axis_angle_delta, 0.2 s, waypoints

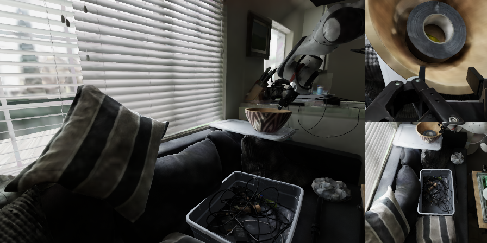R 512 -600 222, 46 -32 -83, -33 -93 18, 59. Camera 211 690 392, 66 -72 -21, -74 -67 -3

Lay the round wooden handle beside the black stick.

position: -1.5 2.9 0.5; rotation: -0.27 -0.29 0.92 3.7; gripper: 5.3
